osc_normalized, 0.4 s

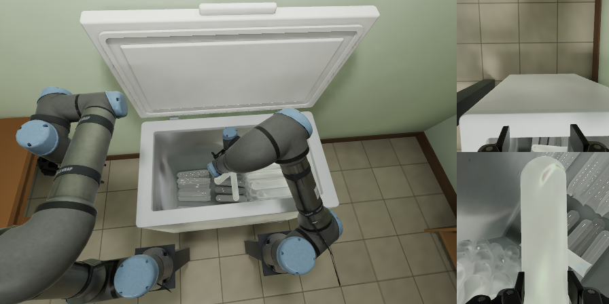R 466 -120 487, -26 -6 -96, 81 53 -25, 45. L 351 409 910, 0 0 -100, 100 0 0, 64. Camera 78 1 1688, 38 -9 -92, -11 -99 5

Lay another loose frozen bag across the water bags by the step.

[0.136, 0.142, -0.789, -0.008, -0.078, 0.557, 0.90, 0.000, 0.000, 0.000, 0.000, 0.000, 0.000, -0.46]
